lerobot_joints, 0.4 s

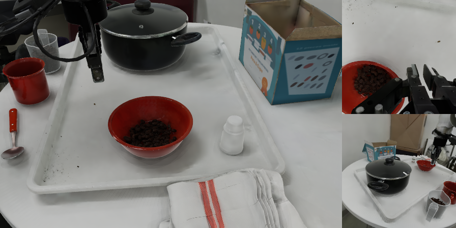R joints -44 28 27 -131 -31 155 0, 515 -120 114, 2 -1 -100, -15 99 -1, 16. Camera 621 -675 442, 6 78 -62, 100 -7 0
{"j1.pos": -43.8, "j2.pos": 27.7, "j3.pos": 27.4, "j4.pos": -130.7, "j5.pos": -31.0, "j6.pos": 154.6, "j7.pos": -0.3, "grip.pos": 19}

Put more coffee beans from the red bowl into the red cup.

{"j1.pos": -43.0, "j2.pos": 39.6, "j3.pos": 27.1, "j4.pos": -112.4, "j5.pos": -31.3, "j6.pos": 145.4, "j7.pos": -9.9, "grip.pos": 19}
